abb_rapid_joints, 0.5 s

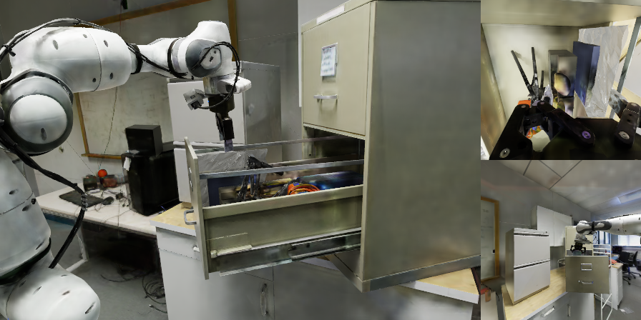R joints 0 -10 -6 -97 4 97 37, 535 -46 406, 19 8 -98, 67 72 19, 82. Camera -181 -571 569, 81 54 -23, 54 -84 -6
MoveAbsJ [-0.2,-10.3,-6.3,-97.2,4.2,96.6,36.8], vmax, fine, tool0;
g_MoveTo 81.9;

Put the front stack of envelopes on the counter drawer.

MoveAbsJ [-0.7,-8.4,-6.3,-95.7,4.3,97.0,35.2], vmax, fine, tool0;
g_MoveTo 82.4;
